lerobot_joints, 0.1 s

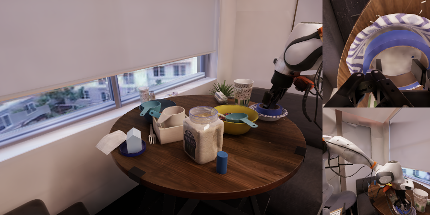R joints -11 -1 -13 -129 6 143 -16, 542 -223 45, 27 -3 -96, 17 98 2, 49. Camera 303 626 393, 68 -63 -38, -70 -71 -7
{"j1.pos": -10.7, "j2.pos": -0.6, "j3.pos": -12.7, "j4.pos": -128.5, "j5.pos": 5.6, "j6.pos": 143.1, "j7.pos": -16.4, "grip.pos": 57}

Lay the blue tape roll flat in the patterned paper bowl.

{"j1.pos": -10.6, "j2.pos": 0.3, "j3.pos": -12.6, "j4.pos": -130.0, "j5.pos": 6.4, "j6.pos": 147.0, "j7.pos": -17.1, "grip.pos": 78}
